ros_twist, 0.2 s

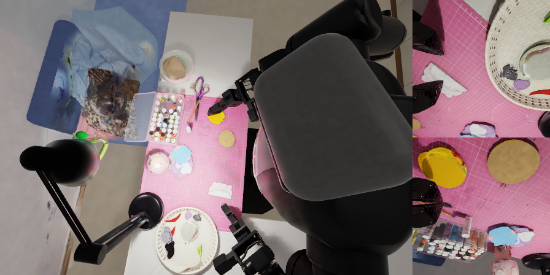R 231 -208 57, 64 30 -71, 64 30 71, 0. L 132 192 48, 33 -40 -86, 55 -66 51, 42. Camera 225 61 882, 2 -19 -98, -100 -8 0

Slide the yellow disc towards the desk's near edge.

right_twist: {linear: {x: 0.037, y: -0.008, z: -0.032}, angular: {x: -0.04, y: 0.05, z: -0.04}}
right_gripper: {position: 0.000}
left_twist: {linear: {x: -0.020, y: 0.031, z: 0.048}, angular: {x: -0.04, y: -0.03, z: 0.01}}
left_gripper: {position: 0.043}
